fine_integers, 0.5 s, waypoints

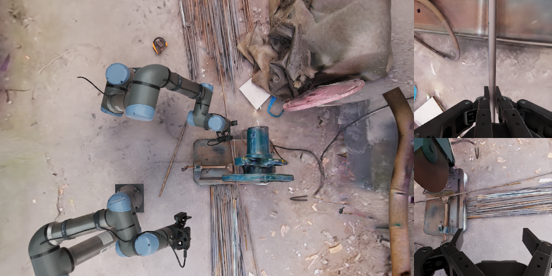R 374 -395 545, 45 -2 -89, -3 -100 1, 87. L 565 80 96, 23 2 -97, -96 -12 -23, 10. Camera 502 -28 2009, -3 2 -100, 100 -1 -3
37392,-39459,54477,30415,-449,7233,8738,56525,7980,9619,-22194,19572,-2369,954

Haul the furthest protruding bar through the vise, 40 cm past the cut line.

37392,-39459,54478,30415,-449,7233,8744,56714,8069,9758,-22201,19552,-2388,3188
